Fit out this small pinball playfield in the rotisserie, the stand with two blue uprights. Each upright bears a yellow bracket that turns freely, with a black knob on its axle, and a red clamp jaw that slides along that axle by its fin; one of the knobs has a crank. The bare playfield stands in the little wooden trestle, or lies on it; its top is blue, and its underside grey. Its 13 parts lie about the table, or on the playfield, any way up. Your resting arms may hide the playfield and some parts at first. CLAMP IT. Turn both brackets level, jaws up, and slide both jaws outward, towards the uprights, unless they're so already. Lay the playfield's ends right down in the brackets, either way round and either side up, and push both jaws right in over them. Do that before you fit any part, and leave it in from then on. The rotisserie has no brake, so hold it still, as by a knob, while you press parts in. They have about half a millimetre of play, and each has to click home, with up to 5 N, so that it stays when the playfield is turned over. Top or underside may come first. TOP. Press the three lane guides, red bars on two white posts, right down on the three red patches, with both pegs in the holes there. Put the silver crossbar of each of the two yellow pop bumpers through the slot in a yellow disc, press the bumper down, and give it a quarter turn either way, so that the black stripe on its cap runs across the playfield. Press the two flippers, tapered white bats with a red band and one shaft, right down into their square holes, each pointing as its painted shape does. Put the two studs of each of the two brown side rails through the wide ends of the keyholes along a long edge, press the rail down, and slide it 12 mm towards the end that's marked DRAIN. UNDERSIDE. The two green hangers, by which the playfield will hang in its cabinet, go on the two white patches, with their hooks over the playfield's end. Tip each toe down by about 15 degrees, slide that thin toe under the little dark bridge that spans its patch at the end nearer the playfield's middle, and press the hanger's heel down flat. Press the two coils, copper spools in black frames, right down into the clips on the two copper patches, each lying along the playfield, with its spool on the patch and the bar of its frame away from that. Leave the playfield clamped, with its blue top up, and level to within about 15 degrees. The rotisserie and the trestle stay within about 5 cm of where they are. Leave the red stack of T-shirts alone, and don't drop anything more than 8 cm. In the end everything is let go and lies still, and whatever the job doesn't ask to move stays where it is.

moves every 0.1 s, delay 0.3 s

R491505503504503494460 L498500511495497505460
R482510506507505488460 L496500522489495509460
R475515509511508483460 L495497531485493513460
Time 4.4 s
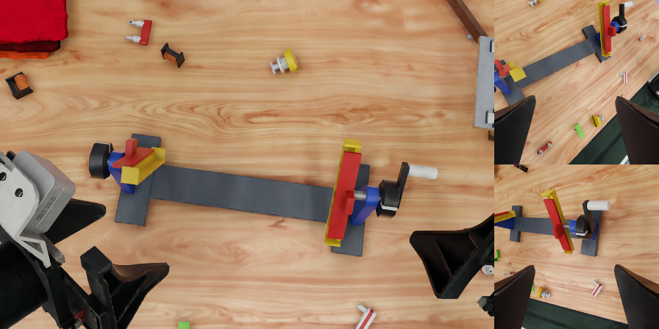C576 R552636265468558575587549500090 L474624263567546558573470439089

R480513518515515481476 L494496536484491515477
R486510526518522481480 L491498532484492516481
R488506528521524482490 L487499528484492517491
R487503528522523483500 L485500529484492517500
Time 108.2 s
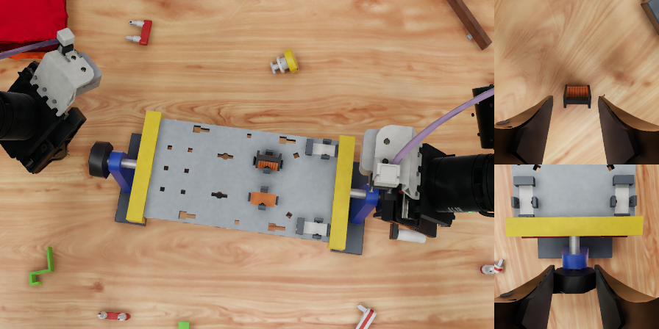C576 R538661279430571510513500599044 L432683303530592526565500424050

hold
hold
L500499500500500500460
L500499500500500500460
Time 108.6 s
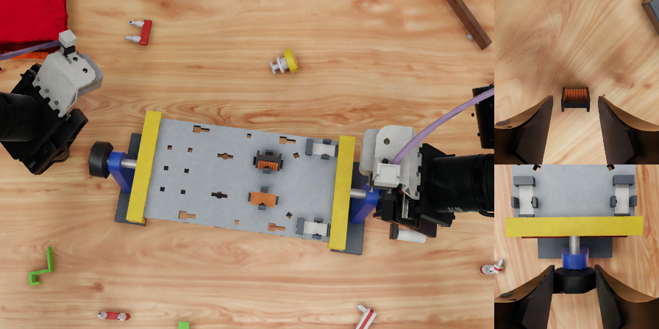C576 R538661279430571510513500599044 L432683303530592526565500424050

L500499500500500500460
L500500499500500500472
L500500500500500500472
L500500500500500500472
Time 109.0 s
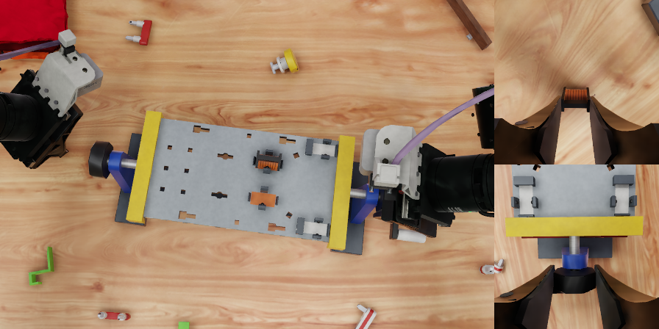C576 R538661279430571510513500599044 L432683303530592526565500424029

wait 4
L500486499
L500473499
L502457498
L504441499501499500490
L513426497503497499490
L521421492503494499490
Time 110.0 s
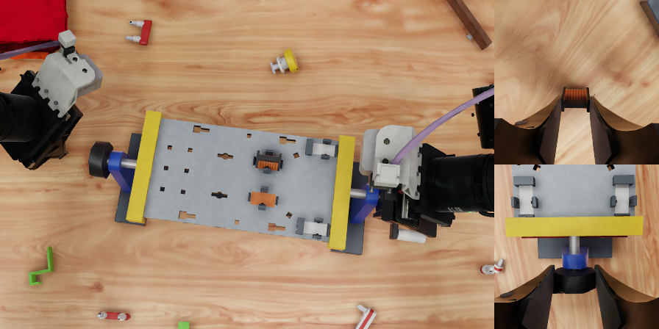C576 R538661279430571510513500599044 L432682302530592524565498424029

L528422485500492499490
L532424481498491500490
L535432477497487500490
L536439474497484501490
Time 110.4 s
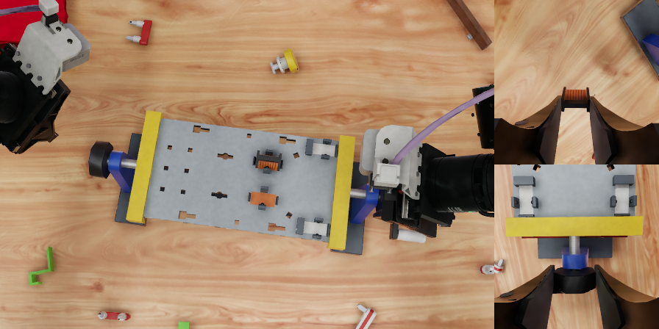C576 R538661279430571510513500599044 L438659303532590530568500427029

L538456472497482501490
L537468474498481501490
L535478478499480501490
L533484481501479502490
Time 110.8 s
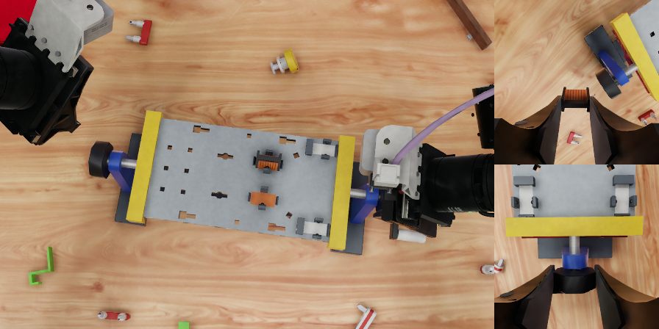C576 R538661279430571510513500599044 L451644299531590530574497432029

L535484485503479501490
L536484488505479501490
L523484495506483500490
L523483498507482500490
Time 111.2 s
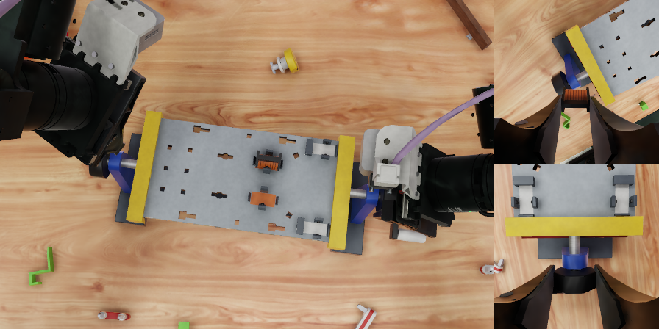C576 R538661279430571510513500599044 L467643290526592529583494444029

L527484500507482499490
L535484498508481499490
L529487500507485499490
L529492500505484500490
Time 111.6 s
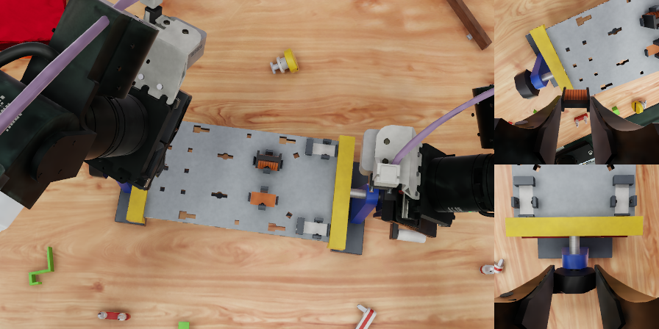C576 R538661279430571510513500599044 L474642287523592532589494454029

L529494501505482501490
L536492500505481501490
L527493498505486501490
L526495496504485501490
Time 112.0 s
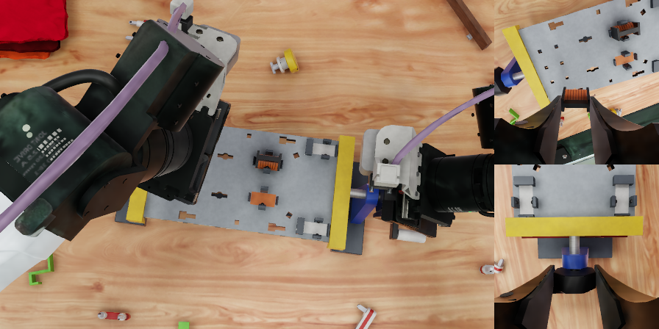C576 R538661279430571510513500599044 L487641284520591537594493466029

L523497497504483502490
L527496498505482502490
L521497499505486502490
L512504499505489503490
